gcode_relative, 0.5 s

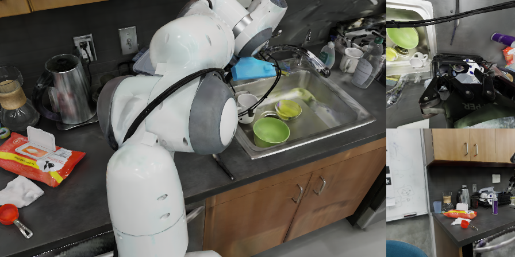R 567 -349 238, 34 24 -91, -10 97 21, 69. Camera -219 35 881, 67 -26 -70, -35 -94 2

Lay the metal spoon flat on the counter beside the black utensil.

G91 G1 X17.4 Y7.6 Z-24.3 A0.0 B0.0 C0.0 S68.2
